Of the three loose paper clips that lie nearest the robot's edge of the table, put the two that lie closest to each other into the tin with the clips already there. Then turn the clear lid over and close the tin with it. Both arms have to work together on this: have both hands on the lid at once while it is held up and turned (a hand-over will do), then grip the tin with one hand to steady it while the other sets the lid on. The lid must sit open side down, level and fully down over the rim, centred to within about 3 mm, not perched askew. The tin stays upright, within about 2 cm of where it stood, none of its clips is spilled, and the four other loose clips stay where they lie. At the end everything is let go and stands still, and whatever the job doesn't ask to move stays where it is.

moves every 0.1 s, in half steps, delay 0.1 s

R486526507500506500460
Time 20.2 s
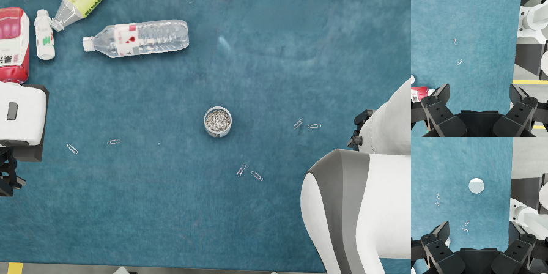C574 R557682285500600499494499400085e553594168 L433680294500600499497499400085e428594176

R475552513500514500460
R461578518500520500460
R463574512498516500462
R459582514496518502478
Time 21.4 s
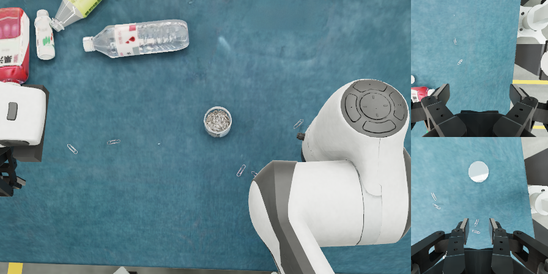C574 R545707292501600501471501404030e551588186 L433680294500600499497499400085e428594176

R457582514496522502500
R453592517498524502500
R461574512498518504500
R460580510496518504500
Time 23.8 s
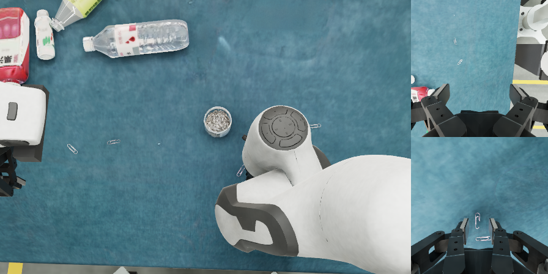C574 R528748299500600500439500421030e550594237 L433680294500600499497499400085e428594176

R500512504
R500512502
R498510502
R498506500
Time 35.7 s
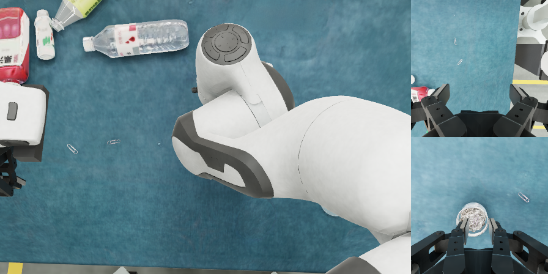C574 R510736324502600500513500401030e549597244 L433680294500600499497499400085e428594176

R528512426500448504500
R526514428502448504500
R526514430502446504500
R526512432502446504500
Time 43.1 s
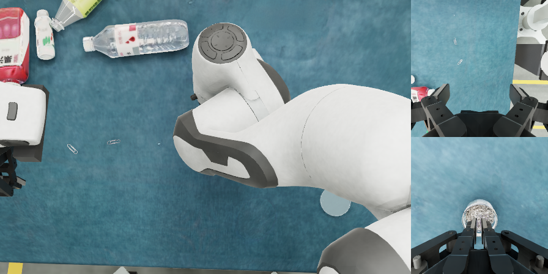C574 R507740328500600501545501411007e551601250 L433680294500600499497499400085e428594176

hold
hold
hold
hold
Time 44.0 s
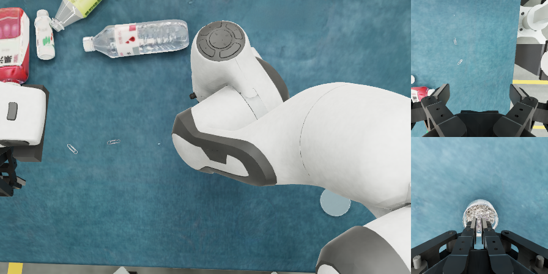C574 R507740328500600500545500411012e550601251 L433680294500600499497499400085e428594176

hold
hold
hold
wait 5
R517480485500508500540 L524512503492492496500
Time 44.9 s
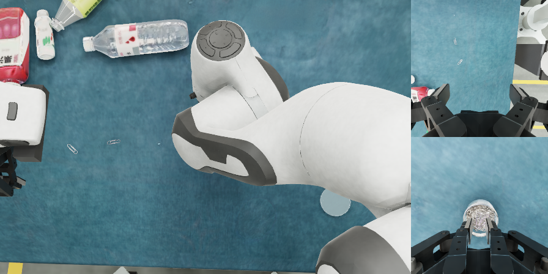C574 R507740328500600500545500411020e550601250 L433680294500600499497499400085e428594176

R537460472500516500540 L548524505484482493500
R544452466500520500540 L558530507479480491500
R565458450502524500540 L569536512475478489500
R577472436502524500538 L571536518473476489500
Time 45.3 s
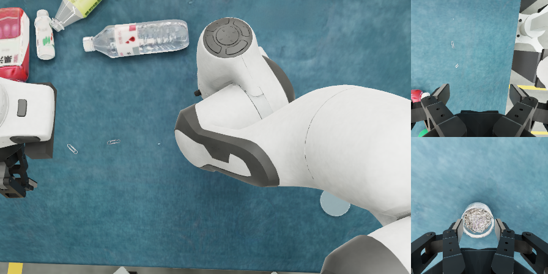C574 R511737327500600500540500408053e551599248 L438682293504600495504495400085e428593179

R584488423502526500526 L573536520471476490500
R565496436502520502514 L557526519477482491500
R565500436502522502500 L557526517477482491500
R567500438504522502500 L561526517477478489500
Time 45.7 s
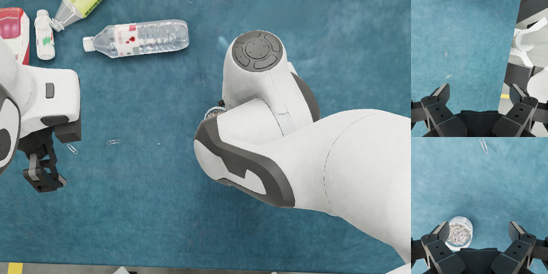C574 R521735320501600499530498405085e552595240 L446687294509599486513485402085e429589188

R575500436504526502500 L569528514475476489500
R561498447504520502500 L557522513480482493500
R567496444504520502500 L559524515478482493500
R571496444506522502500 L563526517475480491500
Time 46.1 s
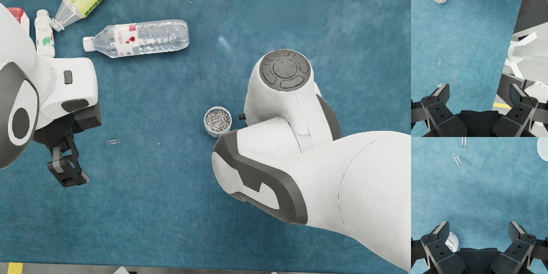C574 R530737313501600498520498402085e553592235 L453691295515597479521476405085e430587197

R583498437506522502500 L571528516473476489500
R569498448506516500500 L557524517479482491500
R573498446506516500500 L559526517477482491500
R575498444506518500500 L563528517477480491500
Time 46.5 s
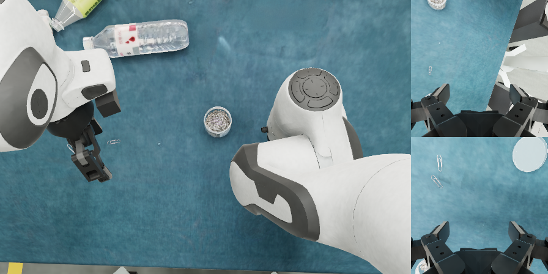C574 R539737306501600498509498400085e553590230 L460694296522593472528466410085e431586205

R583498437506520500500 L571530516473476489500
R569496448506516500500 L557524515480482493500
R571496446506516500500 L559526517477482491500
R573498444506518500500 L563526517477480491500
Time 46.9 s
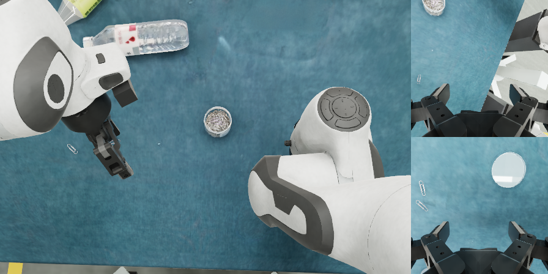C574 R548738299500600498499498400085e553589225 L468698297528590466535457417085e432586213

R583500439506520500500 L571530518475476489500
R569498450506516500500 L559524515480482493500
R567512450506518500500 L561528517477480491500
R560522455506520500500 L563528517477480491500
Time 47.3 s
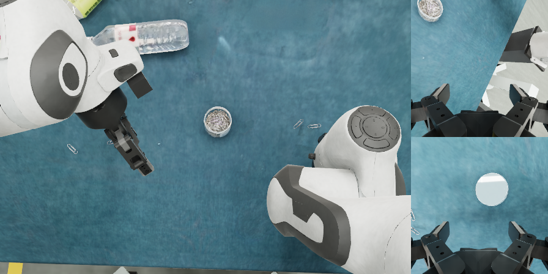C574 R558739293500600498489498401085e554588222 L475702298536585461540449424085e433587221

R556530455504520500500 L565528519477478491500
R548530459504520500500 L557526517480482493500
R534536470502518500500 L541520516486488495500
R521540481502514500500 L527512515490492497500
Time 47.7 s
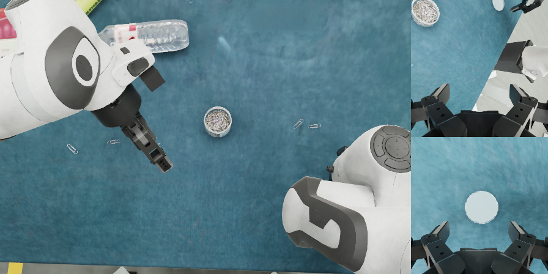C574 R565742288500600499480499402085e555588222 L482705299543580457544441433085e434588227

R513542487502512500500 L519504513494496498500
R510540491502510500500 L515500511496496498500
R510538491502508500500 L515500509
R510534493502508500500 L514500507
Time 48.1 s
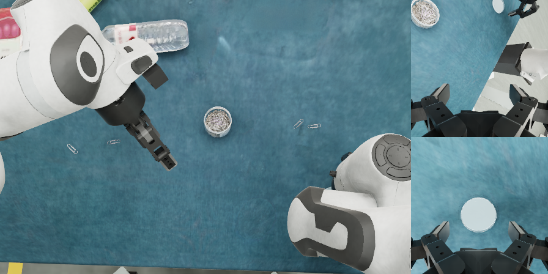C574 R567746286501600499475499403085e558589226 L483706299544579457545439434085e434589230

R510532495502508502500 L512502505
R508530496502506502500 L510502503
R504524498 L506502502
R502518500
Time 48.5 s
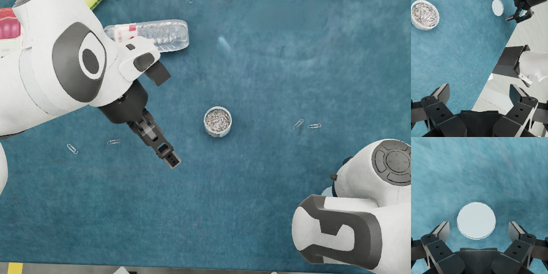C574 R568749285501600499472499404085e561591229 L485706300545578456545438436085e435589231

R500514504
R500510504
R500508504
R500508502
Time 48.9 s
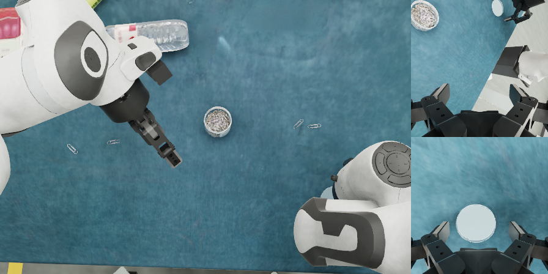C574 R568751285501600499471500404085e562591231 L485706300545578456545438436085e435589232

R500506502
R498504500
hold
hold
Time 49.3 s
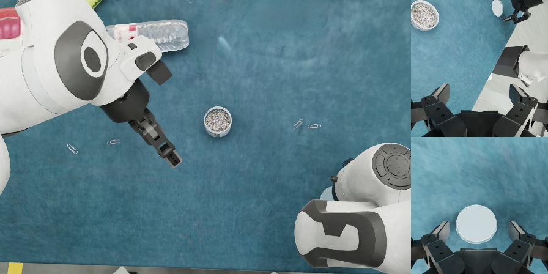C574 R568752285500600500471500404085e563592232 L485706300545578456545438436085e435589232

hold
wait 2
R502500500500502500495
R504502502500502500495
R504502502500502500495
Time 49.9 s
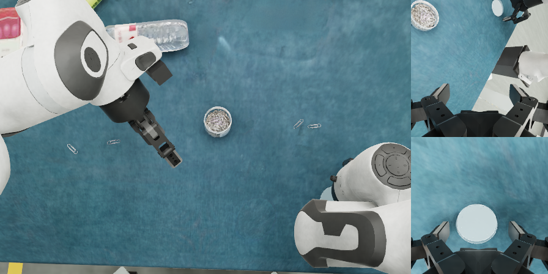C574 R568752285500600500471500404082e563592233 L485706300545578456545438436085e435589232

R502502502
R500502502500500500460
R498502500500500500460
R498504500500500500460
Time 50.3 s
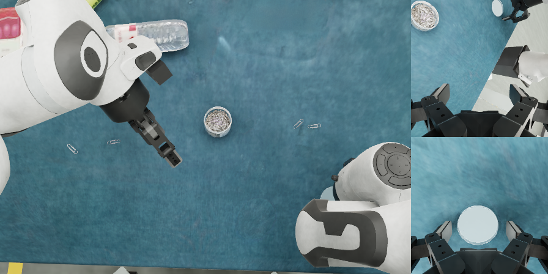C574 R568752286500600500470500405070e563592232 L485706300545578456545438436085e435589232

R498504500500500500460
R498504500500500500460
R498504500500500500460
R498504500500500500460
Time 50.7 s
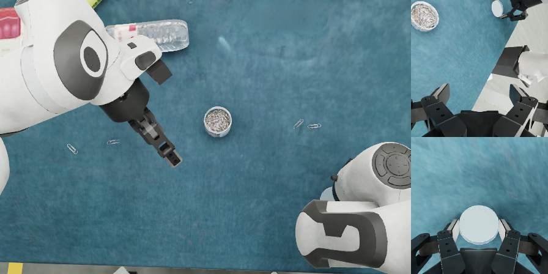C574 R568752286501600500470500405057e563592232 L485706300545578456545438436085e435589231

R498504500
R498504500
R498504500
R498504500
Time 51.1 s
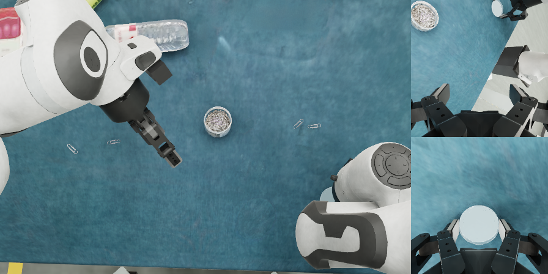C574 R568752286501600500470501404057e562592232 L485706300545578456545438436085e435589231

R498504500
R498504500
R492474502496502508490 L502500502492492496500
R486446505495502514490 L506500502486484493500
R480420505493502520490e437470407 L508500504479478491500
R476406507492502528490e435468401 L510504505471472488500
R474402507490502537490 L512506507467468486500
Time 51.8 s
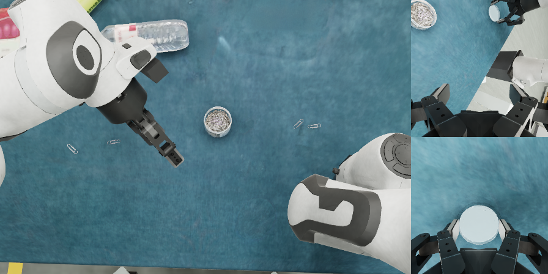C574 R565748287493600497468495406057e561591230 L486705299551574455548433443085e434589232

R464412510490504543490 L515510511463464484500
R455426512489506549490 L515514513461462482500
R447438517489506551490 L517516513459462482500
R443446519489508555490 L517516513459464482500
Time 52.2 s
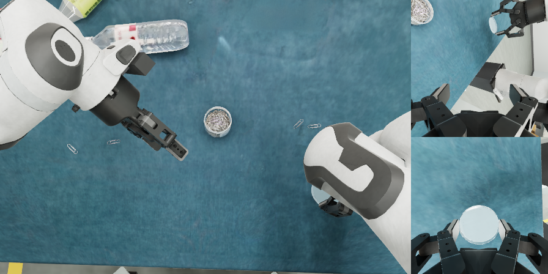C574 R560737289474596490467481408057e556588221 L488703299565561455550421465085e433590235

R439448523489508555490 L517514513459464482500
R435450528489508557490 L517512513459464482500
R434452532489508559490 L517512511459462482500
R432454536491508561490 L515512511459462480500
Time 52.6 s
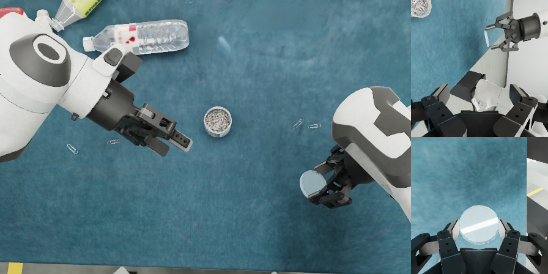C574 R552729291452586484468466412057e558588223 L491703300579546459547412491085e432592240

R430452538491508561490 L515512511459462480500
R430452538491510561490 L513512509461462480500
R430448538491510561490 L513512511461462482500
R430446540493510560490 L513510509459462482500
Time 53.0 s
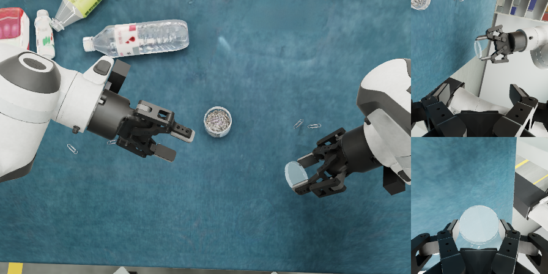C574 R543724294431570480474451417057e563591229 L494703301590531469537409517085e431593243

R430442540493510562490 L513510509459464482500
R432440542493512562490 L513510509459464480500
R432438544493512562490 L513510509461462480500
R434438544495512562490 L513512509461462480500
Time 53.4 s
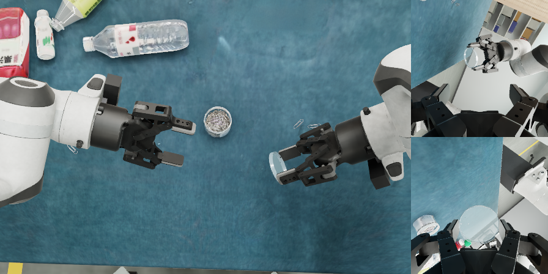C574 R534718297415548479484438423057e569594236 L496703302597517483523411540085e430593244

R432436544495512560490 L513512509459462480500
R432434546495514560490 L512512507459464480500
R432432546495514562490 L512512507459464480500
R432430546495514562490 L512512507461464480500
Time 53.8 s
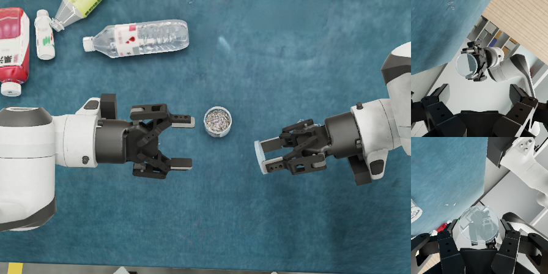C574 R526712300405524481496429429057e575600243 L498702303600506501504419559085e430594245

R452442539501512548490 L541512510471474486500
R470454532504510532490 L561512509481486491500
R485462527509508520490 L567510510490496497500
R491460525511508515490 L569514512
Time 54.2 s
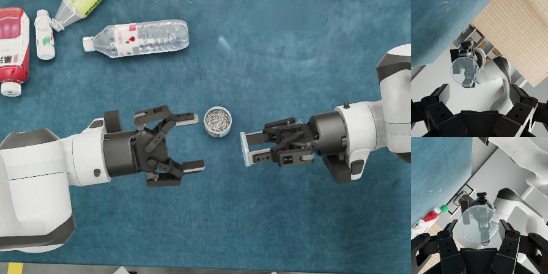C574 R519709303402506483507425434057e579605249 L502702304599499515489428568085e432594244

R491458523513508513490 L561518513
R491460521511508513490 L555518517
R493468514511506509490 L549518519
R496480506506504506490 L541520518
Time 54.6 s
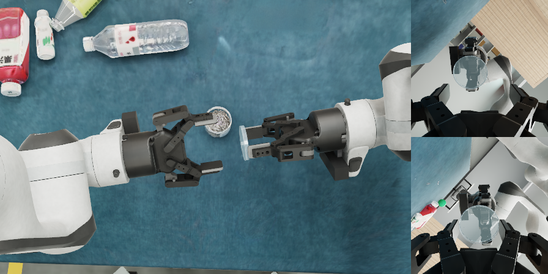C574 R519706305401501485509427432057e580605249 L510701304599499515489429569085e434594244

R498490502 L537522518
R498496498 L535524518
R498498496 L535524518
R498498496 L537524518
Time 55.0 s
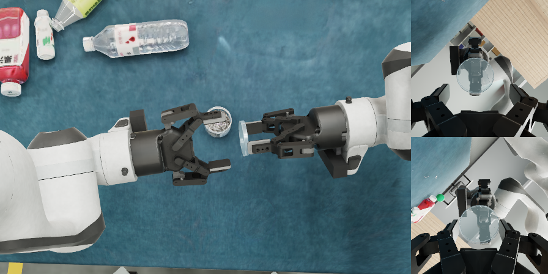C574 R519704306401499487510429430057e580605249 L513701304599499515489428569085e435594244

R498500496 L537524516
R500500496 L535524516
R498500494 L529524514
R498502494 L523524515
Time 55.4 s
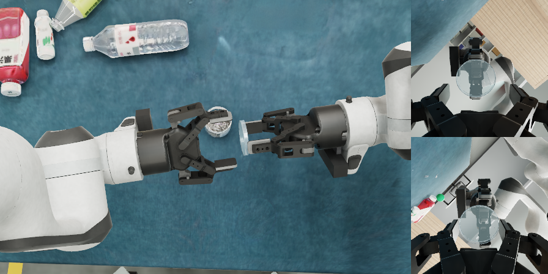C574 R519703306401500487510430430057e580605248 L515701305599499515489429569085e436594245

R498502496 L519522515
L519522515
L519522515
L517520513
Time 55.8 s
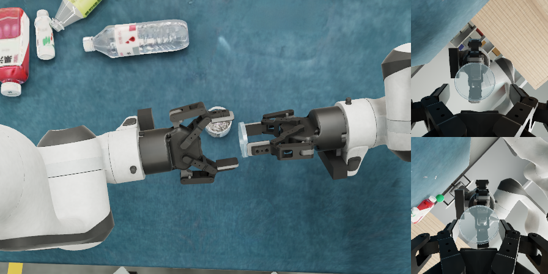C574 R518703306401500487510429430057e580604248 L516702305599500515490429569085e436595246

L513516509
L506510506
hold
hold
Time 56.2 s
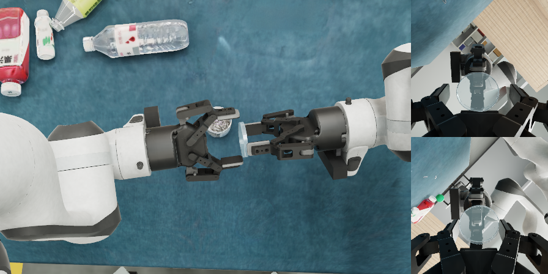C574 R518703306401500487510429430057e580604248 L518704307599500514490430571085e437596249

L496494496
L496494496
L496494496
L496494496
L496494496
L496494496
L496494496
L496494496
L496494496
L496498494
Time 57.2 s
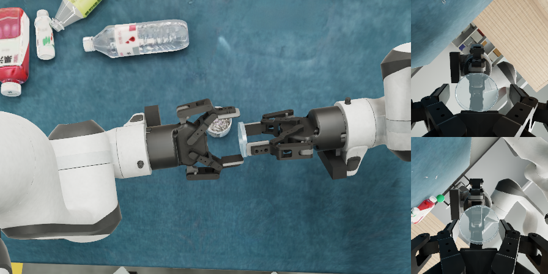C574 R518704306401500487509429430057e580604248 L518704307599500514490430570085e437596249

L496500494
L498502496
L498502498
hold
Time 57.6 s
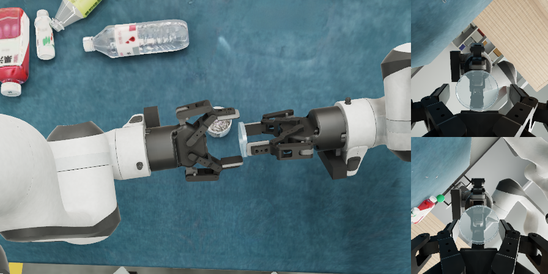C574 R518704306401500487509429430057e580604248 L518704306599500514490430570085e437596248

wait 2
L500500498502500500491
L500502496502500500491
L500502496502500500492
L500500496
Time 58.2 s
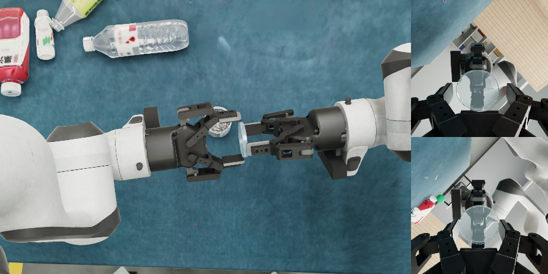C574 R518704306401500487509429430057e580604248 L518704306599501514490430570076e437596248

L500500496502500500460
L502500498502500500460
L502500498502500500460
L502498500500500498460
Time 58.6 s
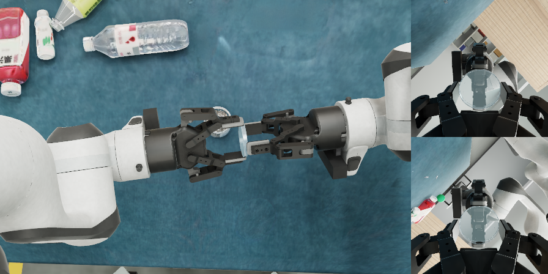C574 R518704306401500487509429430057e580604248 L518704306599501514491430570057e437596248

L502498500500500498460
L502498500500500498460
hold
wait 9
R500500498500498500528
